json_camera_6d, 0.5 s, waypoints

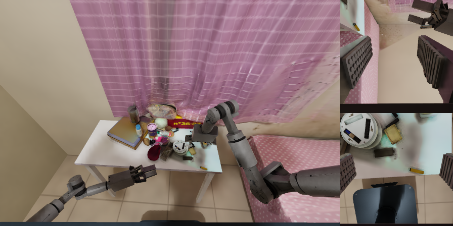R 153 165 731, 3 49 87, 99 8 -8, 81. L -81 283 676, 95 -22 23, 0 -73 -68, 49. Base. Camera 825, 0 -73 -68
{"right": {"position": [0.153, 0.165, 0.731], "rotation": [0.115, -0.866, 0.487, 0.993, 0.085, -0.083], "gripper": 0.081}, "left": {"position": [-0.081, 0.283, 0.676], "rotation": [-0.323, -0.644, 0.694, -0.003, -0.732, -0.681], "gripper": 0.049}, "base": [0.000, 0.000, 0.000]}

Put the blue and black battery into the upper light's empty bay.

{"right": {"position": [0.153, 0.166, 0.731], "rotation": [0.115, -0.866, 0.487, 0.993, 0.085, -0.083], "gripper": 0.081}, "left": {"position": [-0.081, 0.283, 0.676], "rotation": [-0.323, -0.642, 0.695, -0.003, -0.734, -0.679], "gripper": 0.048}, "base": [0.024, 0.006, 0.013]}
